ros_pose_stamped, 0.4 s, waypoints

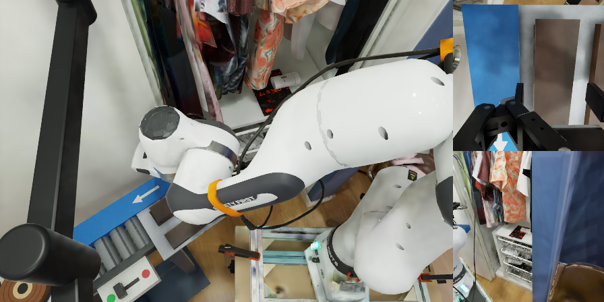R 440 -127 198, 1 0 -100, -61 80 -1, 68. Camera 322 146 968, 1 -45 -89, -100 -2 0
pose: {position: {x: 0.4401, y: -0.1269, z: 0.1980}, orientation: {x: -0.320, y: 0.948, z: -0.003, w: 0.002}}
gripper: {position: 0.0681}

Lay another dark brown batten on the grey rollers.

pose: {position: {x: 0.4409, y: -0.1261, z: 0.1798}, orientation: {x: -0.320, y: 0.947, z: -0.003, w: 0.001}}
gripper: {position: 0.0678}
